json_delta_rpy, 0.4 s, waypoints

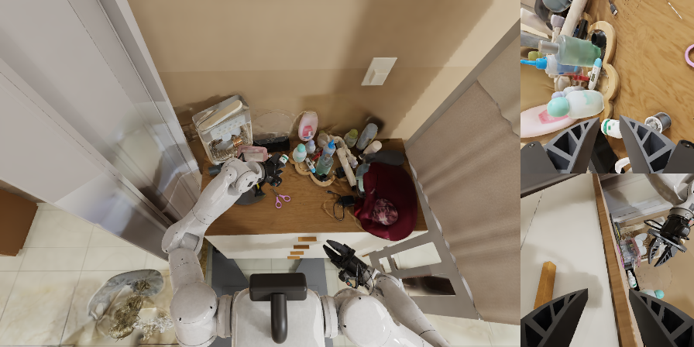R 230 -223 -15, 67 74 -7, 26 -15 95, 43. L 504 -43 108, 41 -59 -69, -53 46 -71, 31. Camera 48 26 1031, 43 2 -90, 0 -100 -2

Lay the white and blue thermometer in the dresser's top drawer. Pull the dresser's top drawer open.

{"right": {"position": {"x": -13.1, "y": 20.5, "z": -106.0}, "rotation": {"roll": -8.6, "pitch": -15.3, "yaw": 3.4}, "grip": 0.47}, "left": {"position": {"x": 40.6, "y": -106.3, "z": -35.0}, "rotation": {"roll": 19.1, "pitch": -2.5, "yaw": -19.0}, "grip": 0.33}}
